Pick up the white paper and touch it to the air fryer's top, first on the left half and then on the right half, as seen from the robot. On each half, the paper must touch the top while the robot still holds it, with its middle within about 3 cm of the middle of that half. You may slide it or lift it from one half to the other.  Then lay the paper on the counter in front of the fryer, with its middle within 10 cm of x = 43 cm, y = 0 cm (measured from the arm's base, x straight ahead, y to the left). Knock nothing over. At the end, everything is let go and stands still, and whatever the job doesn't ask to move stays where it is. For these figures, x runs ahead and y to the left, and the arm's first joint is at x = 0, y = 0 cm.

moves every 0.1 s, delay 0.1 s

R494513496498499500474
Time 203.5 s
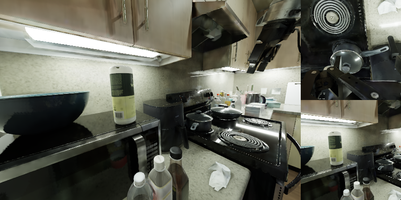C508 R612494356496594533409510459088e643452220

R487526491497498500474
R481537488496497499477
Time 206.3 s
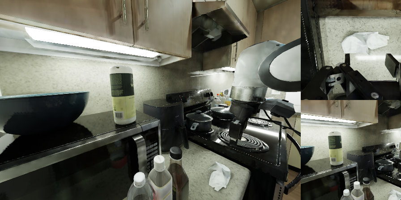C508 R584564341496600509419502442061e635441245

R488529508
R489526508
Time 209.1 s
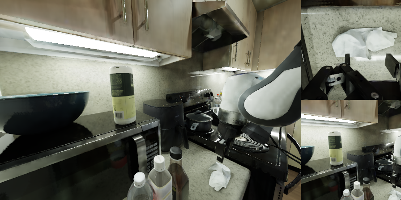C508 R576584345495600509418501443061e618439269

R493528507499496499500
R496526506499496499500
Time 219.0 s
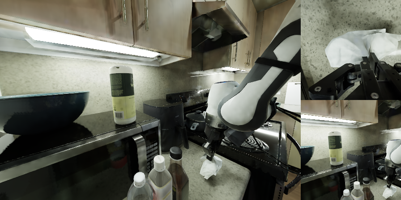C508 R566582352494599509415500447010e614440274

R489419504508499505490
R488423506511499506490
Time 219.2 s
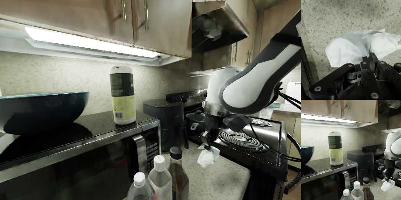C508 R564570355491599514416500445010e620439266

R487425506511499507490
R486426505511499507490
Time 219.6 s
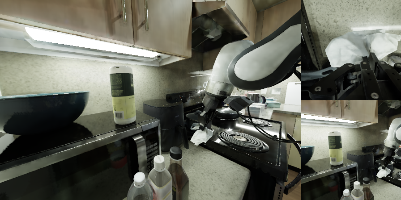C508 R559548359481594527417499444010e630439254

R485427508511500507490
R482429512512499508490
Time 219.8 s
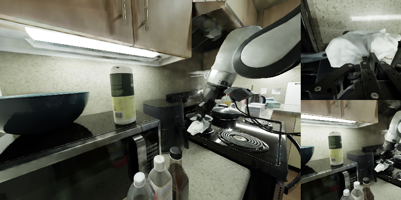C508 R556538361476591534418499443010e634440249

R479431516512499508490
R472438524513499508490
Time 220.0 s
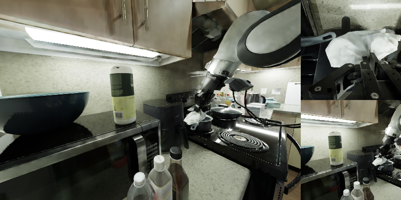C508 R554527363471587539418499442010e636441246

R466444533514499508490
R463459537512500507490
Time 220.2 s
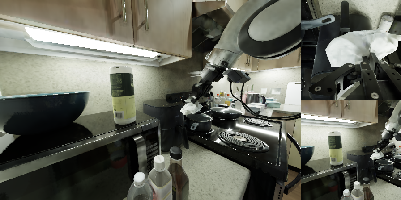C508 R550518367467582546419500442010e637441245

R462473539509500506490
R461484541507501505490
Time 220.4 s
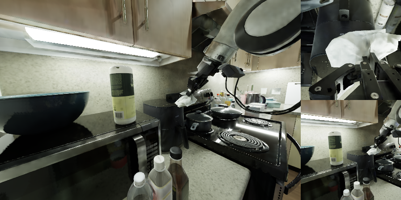C508 R546512372463578551419500441010e635440247

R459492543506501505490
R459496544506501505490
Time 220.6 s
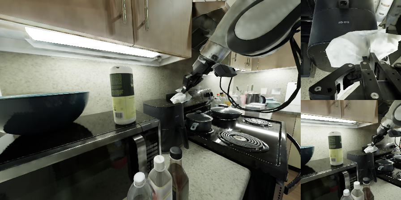C508 R541510377461575554419500441010e632439252

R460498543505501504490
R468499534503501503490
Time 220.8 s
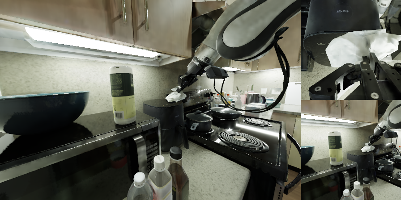C508 R536510382460572556419501441010e627439257

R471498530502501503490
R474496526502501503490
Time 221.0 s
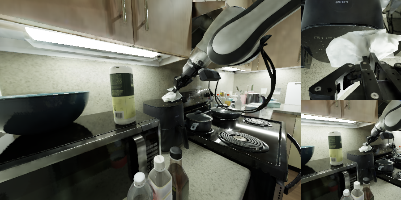C508 R533510387459571557419501441010e624438261

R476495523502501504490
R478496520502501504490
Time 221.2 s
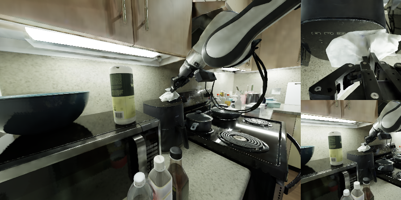C508 R531510389458569559419502441010e621438263

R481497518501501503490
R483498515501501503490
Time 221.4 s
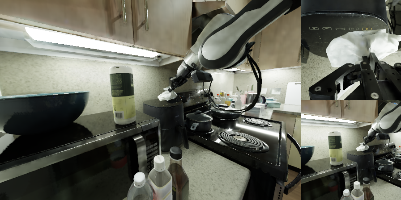C508 R529509391458568560419502441010e620438265

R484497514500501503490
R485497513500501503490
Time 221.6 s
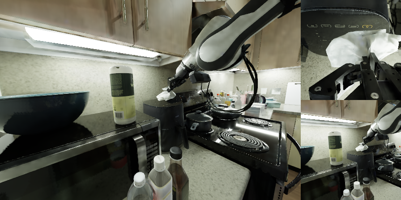C508 R527509393457567560419502441010e618439267

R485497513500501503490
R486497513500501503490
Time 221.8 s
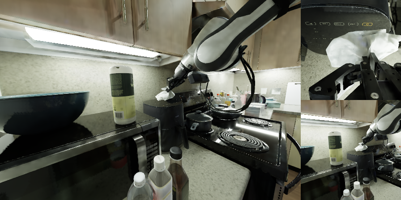C508 R526509394457567561419502441010e618439268

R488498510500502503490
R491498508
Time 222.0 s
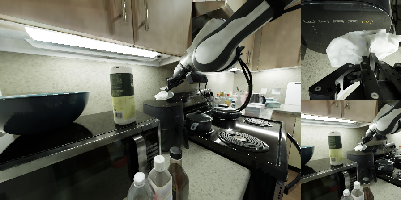C508 R525509395457566561419502441010e617439269

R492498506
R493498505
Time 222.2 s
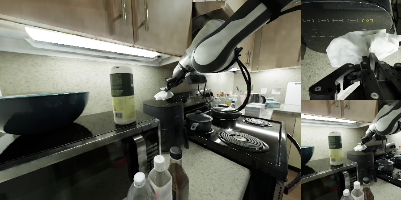C508 R525509395457566561419501441010e616439269

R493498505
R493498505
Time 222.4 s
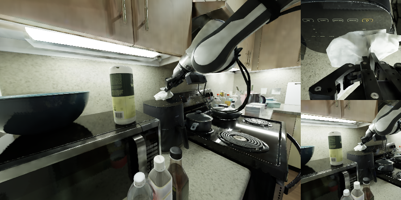C508 R525509396457566561419501442010e616439269

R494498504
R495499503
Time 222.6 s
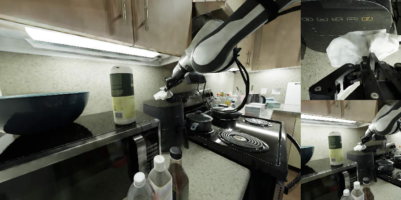C508 R524509396456566561419500442010e616439270

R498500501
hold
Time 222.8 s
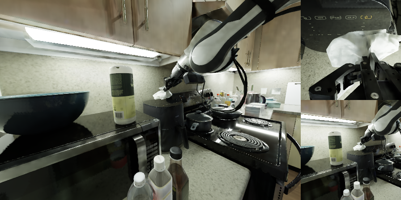C508 R523509397456566561418500442010e615439270

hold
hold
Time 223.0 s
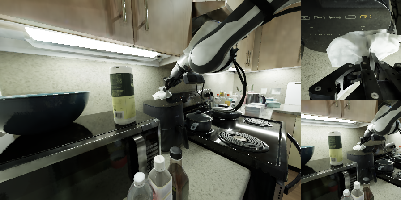C508 R523509397456566561418500442010e615439271

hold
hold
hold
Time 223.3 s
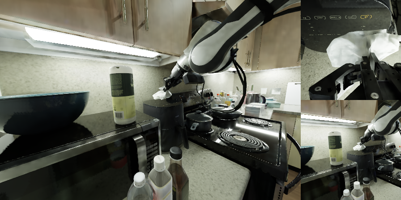C508 R523509397456566561418500442010e615439271

hold
R492505509
R482511520
R477514525
R471519533
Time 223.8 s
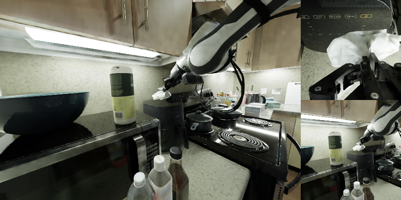C508 R521510399457566561419500442010e613440273

R468521537500499501490
R470519536
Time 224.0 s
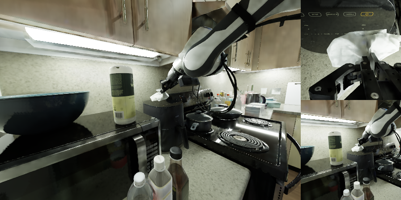C508 R517513403457566561418500442010e608441278

R472520532
R476520528
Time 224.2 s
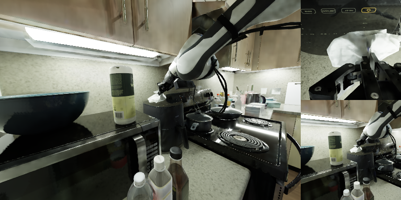C508 R514516407457567561418499442010e604443282

R481522522
R485524519
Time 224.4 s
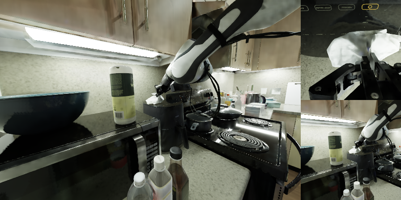C508 R511519410456566561418499442010e601445285

R491517514
R497510512
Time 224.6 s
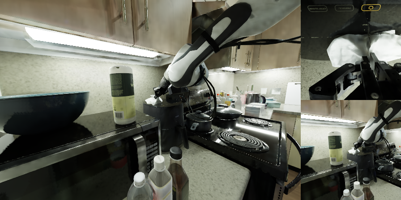C508 R509522412456566561419499442010e599446288

R505505512
R512505513
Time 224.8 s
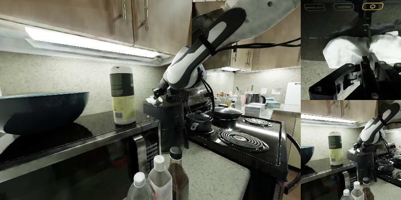C508 R509522413456566561419499442010e598447289

R522506520500500498490
R531506526501501497490
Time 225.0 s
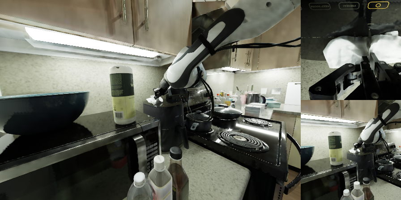C508 R511522415456566562418500442010e599447289

R536506529502501495490
R538506530502501495490
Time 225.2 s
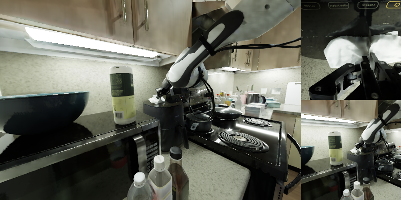C508 R517522419458565563417502444010e600447290

R526506521501500496490
R524506519501500496490
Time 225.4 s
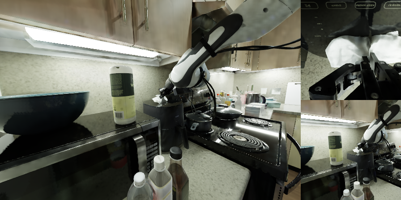C508 R522522423461565565417505445010e601447291

R521506517501500496490
R521506517501500496490
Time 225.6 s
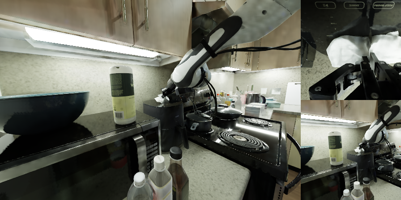C508 R525522425462565565417506445010e601448292

R517506514501500496490
R516506513501500496490
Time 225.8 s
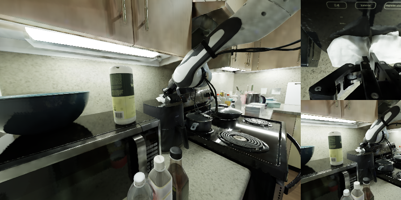C508 R528522427463565566416507446010e601448292

R514506512500499496490
R513506512500499496490
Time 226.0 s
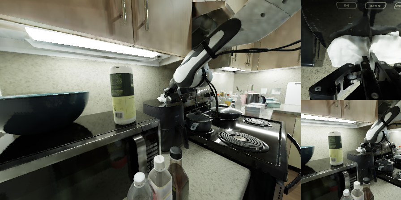C508 R529522428464565567416508447010e602448293

R513506511500499496490
R513506510500499497490
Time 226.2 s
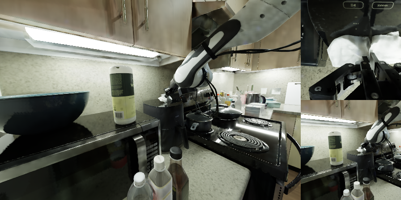C508 R531522430464565567416509447010e602448293

R512506510500499497490
R512506509500499497490
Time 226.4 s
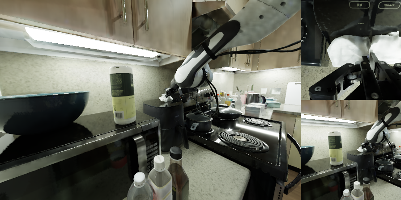C508 R532522431465565568415509447010e602448294

R511506509500499497490
R508506507500499497490
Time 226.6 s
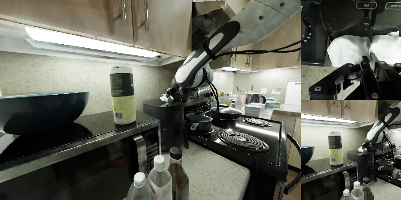C508 R533522432466565568415510448010e602448294

R506506505500498497490
R504506504500498497490
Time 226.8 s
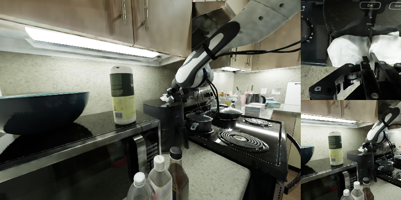C508 R534522432466565568415510448010e602448294

R504506504500498497490
R504505504
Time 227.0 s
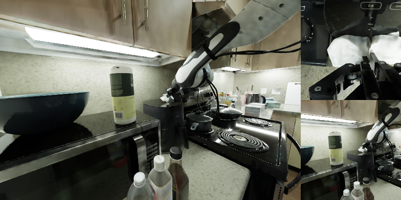C508 R534522432466565568415510448010e602448294

R504505504
R504505504
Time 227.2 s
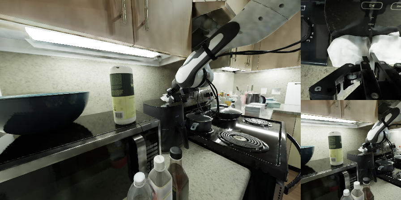C508 R534522432466565568416512447010e602448294

R503505502
R501505500
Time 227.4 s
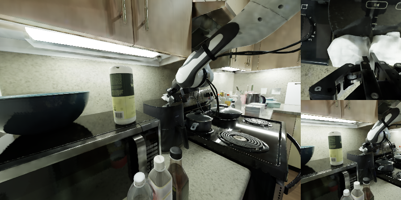C508 R535522433466565568416513447010e602448295

R500505499
R500504498
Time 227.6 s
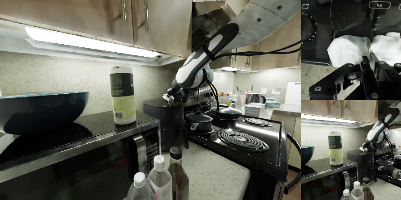C508 R535523433466565568417513446010e602449295

R500504498
R508489484
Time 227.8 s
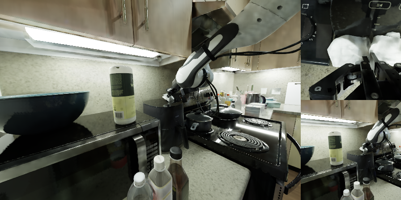C508 R535523433466565568417513446010e602449295

R515474469
R521471456497501500490
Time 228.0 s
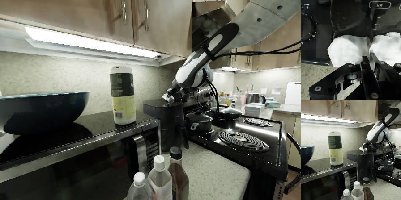C508 R535522433466565568417513446010e603448294

R525469445496500499490
R526471440495501500490
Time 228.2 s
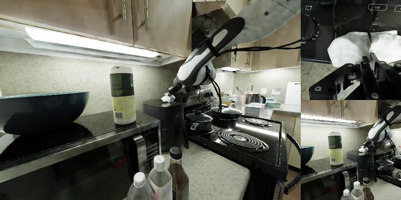C508 R538519428467567567417514445010e606445289

R525477436494501500490
R525484436494502500490
